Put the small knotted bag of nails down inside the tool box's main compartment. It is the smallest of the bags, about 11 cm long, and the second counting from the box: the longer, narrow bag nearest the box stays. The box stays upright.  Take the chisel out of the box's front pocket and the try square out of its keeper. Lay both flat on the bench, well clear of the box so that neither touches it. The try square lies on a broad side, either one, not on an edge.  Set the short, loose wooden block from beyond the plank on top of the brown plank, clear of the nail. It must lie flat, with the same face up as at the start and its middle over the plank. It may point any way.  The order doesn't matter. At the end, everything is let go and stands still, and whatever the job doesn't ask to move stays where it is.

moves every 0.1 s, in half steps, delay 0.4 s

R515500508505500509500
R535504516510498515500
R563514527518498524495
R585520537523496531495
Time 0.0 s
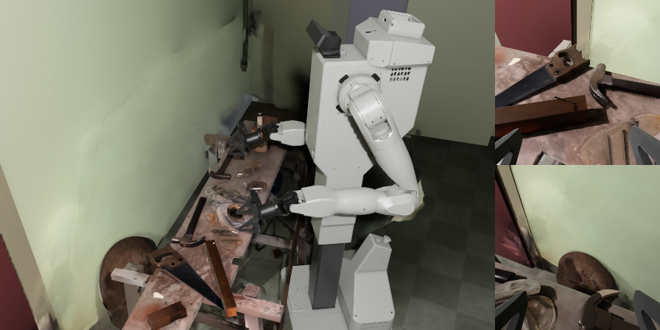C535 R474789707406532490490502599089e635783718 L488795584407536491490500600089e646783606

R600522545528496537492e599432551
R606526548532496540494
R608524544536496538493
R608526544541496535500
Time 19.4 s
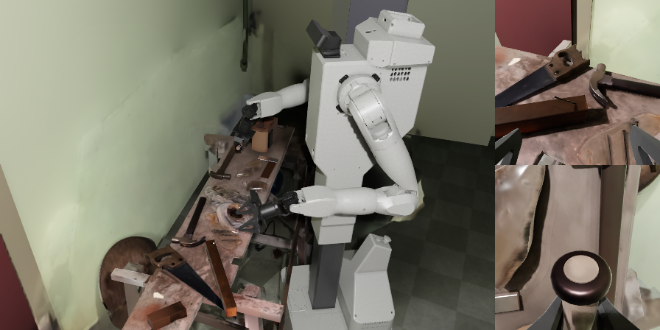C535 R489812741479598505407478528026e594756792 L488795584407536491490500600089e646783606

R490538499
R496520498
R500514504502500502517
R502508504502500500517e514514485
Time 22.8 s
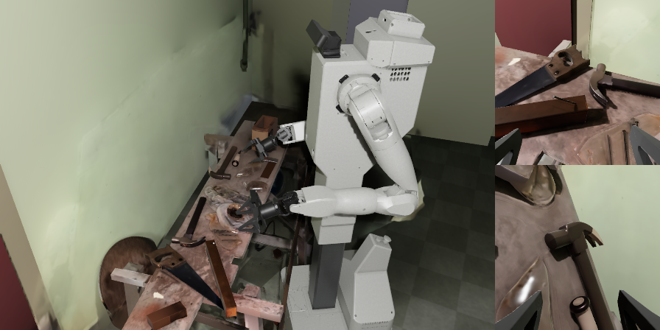C535 R496809716414550488452431554065e650770738 L488795584407536491490500600089e646783606

R586536427437534483507e556444426
R564528449455524485508
R548520461467518490505
R529514473477514493505e515484512
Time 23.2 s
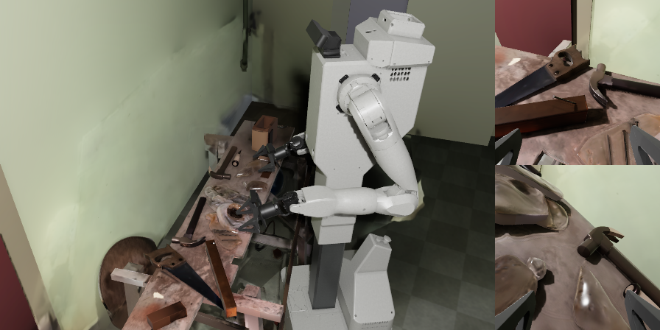C535 R513814702410541487473470591078e665761716 L488795584407536491490500600089e646783606

R523512474483510494500e507492543
R513508489492500497500
R505506507
R502504500
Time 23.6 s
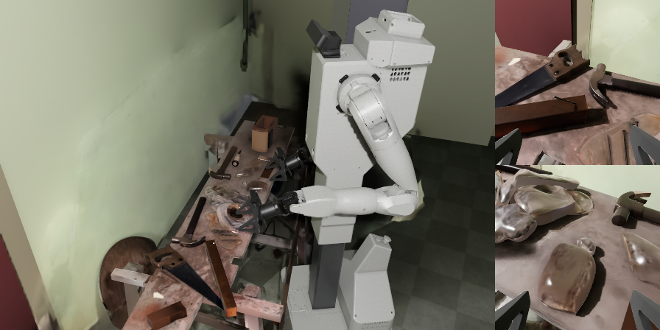C535 R523818694411544489485495599085e672754707 L488795584407536491490500600089e646783606

hold
hold
hold
hold
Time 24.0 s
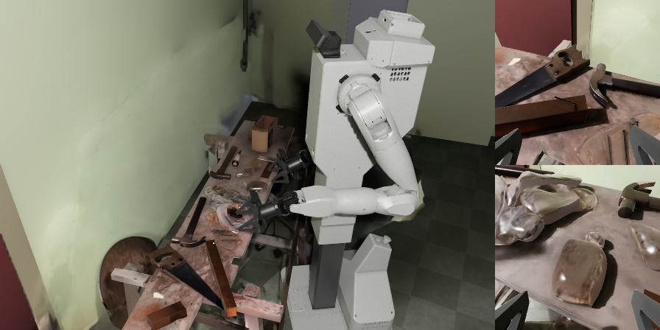C535 R524818691411545488487500599087e673754712 L488795584407536491490500600089e646783606

hold
R486520499
R472540497
R456556493500498500500e449556545
R444552494e438562554
R454540497502496504500e448550549
R468528503
R478514500
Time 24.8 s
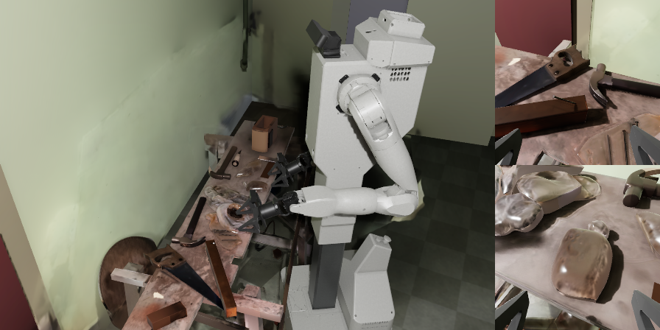C535 R522826690412547489488502599087e669758713 L488795584407536491490500600089e646783606

R486514499
R490510499500500500460e486510519
R494506499502500498460e490506519
R498504504504498498460
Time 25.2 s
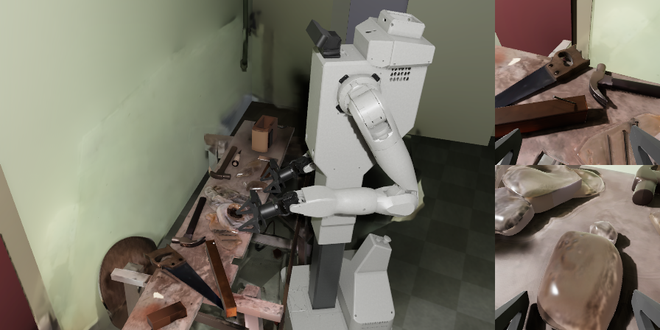C535 R515832690412545487486501599087e661765719 L488795584407536491490500600089e646783606

R499504508502500498460
R501504506502500498460
R501504506502500498460
R501504506
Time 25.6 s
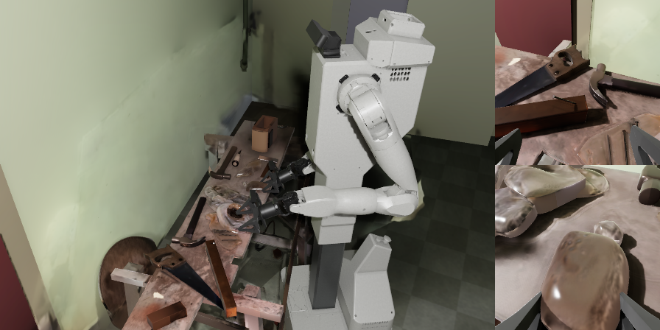C535 R514833688412545486486502599059e660767720 L488795584407536491490500600089e646783606

R499504506
R500504504
R502504504
R502504504
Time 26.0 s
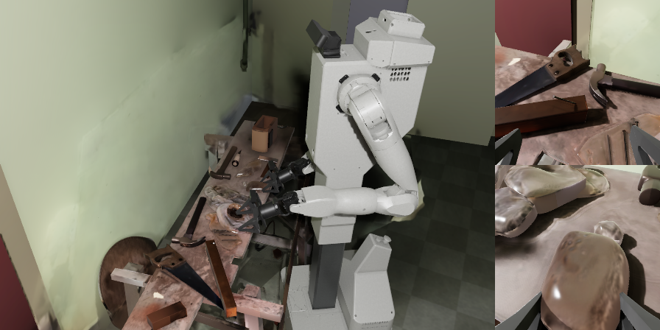C535 R514833688412545486486502599059e660767721 L488795584407536491490500600089e646783606

R502504504
R500502504
R500502504
R500480504
R502458504
R499438506506488497490
R498426498509474493490e497488582
R494440501513460489490e473496616
R490460503516454486490
R488472503518450482490e432506631
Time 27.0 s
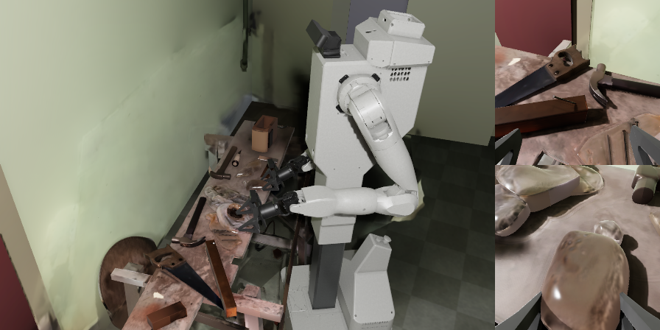C535 R515830691415550487484499599058e659766726 L488795584407536491490500600089e646783606

R483470504520448484490e415506638
R480468500518446482490e396502642
R480470502520442478490e376498648
R479468506523440476490e353490653
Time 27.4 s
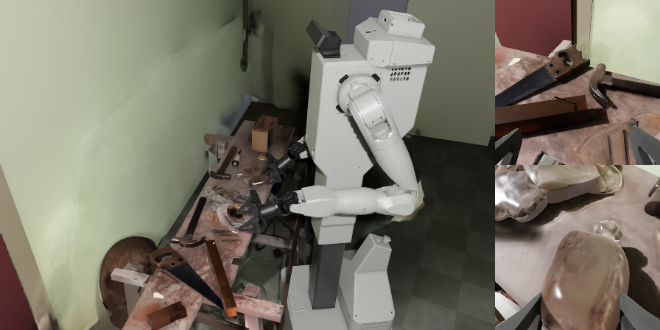C535 R516826693426562475462493592058e656765741 L488795584407536491490500600089e646783606

R477464508527436475490e330480659
R478456518529432471490e307462666
R476448532533430469490e285440670
R474432558540428468490e265408680
